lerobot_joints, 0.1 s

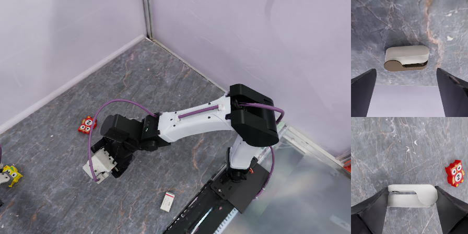R joints 38 93 58 -11 -12 -56, 329 -31 104, 40 59 -70, 87 -1 49, 65. L joints 3 148 140 -83 -5 85, 487 378 46, -2 9 -100, -99 -14 1, 85. Camera -1 8 805, 34 -36 -87, -72 -70 1
{"right_j1.pos": 38.3, "right_j2.pos": 92.8, "right_j3.pos": 58.4, "right_j4.pos": -11.3, "right_j5.pos": -11.6, "right_j6.pos": -55.8, "right_grip.pos": 77, "left_j1.pos": 2.6, "left_j2.pos": 147.6, "left_j3.pos": 140.3, "left_j4.pos": -83.2, "left_j5.pos": -5.4, "left_j6.pos": 84.6, "left_grip.pos": 100}

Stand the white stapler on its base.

{"right_j1.pos": 42.5, "right_j2.pos": 97.4, "right_j3.pos": 66.8, "right_j4.pos": -22.5, "right_j5.pos": -5.4, "right_j6.pos": -66.4, "right_grip.pos": 64, "left_j1.pos": 2.6, "left_j2.pos": 147.6, "left_j3.pos": 140.3, "left_j4.pos": -83.2, "left_j5.pos": -5.4, "left_j6.pos": 84.6, "left_grip.pos": 100}
